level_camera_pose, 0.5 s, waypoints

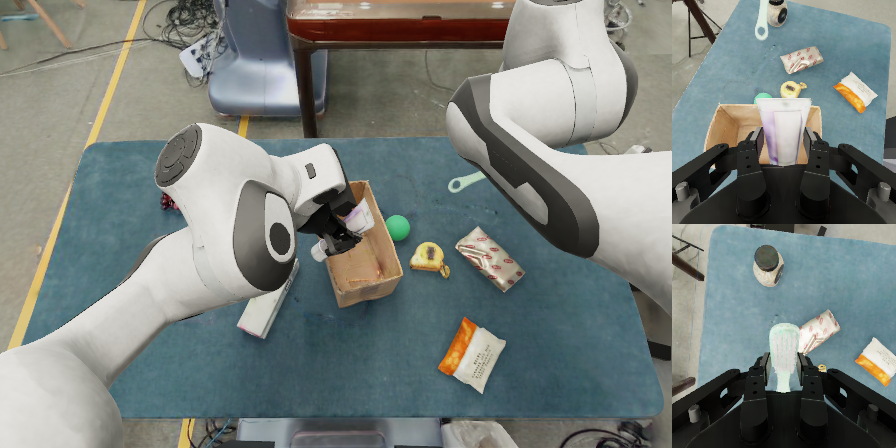R 307 559 378, 25 97 2, 10 0 -99, 30. L 15 564 250, 52 84 15, 30 -1 -95, 44. Camera 859, -1 91 41, 100 1 0
R577640345525597502510500401030 L504641313552584515530499405044

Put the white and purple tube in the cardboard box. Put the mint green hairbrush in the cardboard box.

R577640345524597503510500400000 L510641314554583515528499404005
